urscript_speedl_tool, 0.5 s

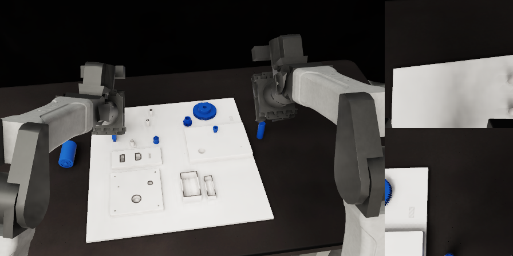R 176 621 641, -9 76 64, 99 0 13, 32. L -188 671 650, -1 70 72, 100 0 1, 25. Camera 706, 0 71 70, 100 0 0

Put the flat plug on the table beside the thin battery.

speedl(in_tool([-0.010, -0.082, -0.012, 0.11, -0.02, -0.13]), a=5) # right
rq_move(144) # right
speedl(in_tool([0.004, 0.001, 0.002, -0.01, 0.01, 0.00]), a=5) # left
rq_move(255) # left
